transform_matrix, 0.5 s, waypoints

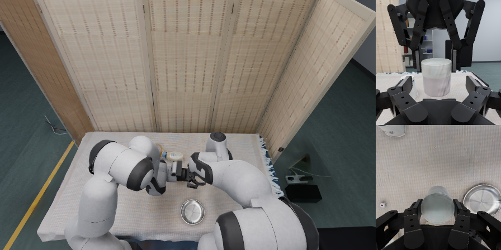R 381 -197 191, -1 1 -100, -100 8 1, 47. L 378 -173 164, -1 -100 -1, -100 1 -1, 85. Camera -125 -69 1141, 67 0 -74, 3 -100 3
right matrix: -0.075 -0.997 -0.006 0.381 -0.997 0.075 0.008 -0.197 -0.008 0.006 -1.000 0.191; gripper: 0.047
left matrix: -0.009 -1.000 -0.006 0.378 -0.008 0.006 -1.000 -0.173 1.000 -0.009 -0.008 0.164; gripper: 0.085

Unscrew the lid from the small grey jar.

right matrix: -0.076 -0.997 -0.006 0.382 -0.997 0.076 0.008 -0.197 -0.008 0.006 -1.000 0.191; gripper: 0.008
left matrix: -0.003 -1.000 0.005 0.383 -0.001 -0.005 -1.000 -0.192 1.000 -0.003 -0.001 0.155
